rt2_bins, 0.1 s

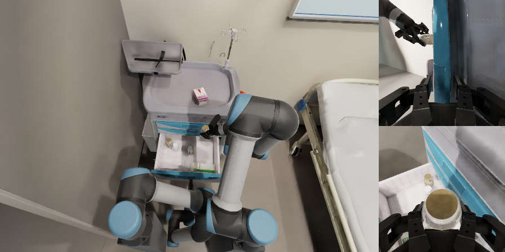R 576 -65 -49, 35 60 -72, 86 -50 0, 48. L 341 3 -307, 82 0 57, 57 0 -82, 34. Camera -119 31 1008, 57 0 -82, 4 -100 3

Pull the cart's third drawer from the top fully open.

0 128 128 128 128 128 128 230 127 128 128 128 128 128 153
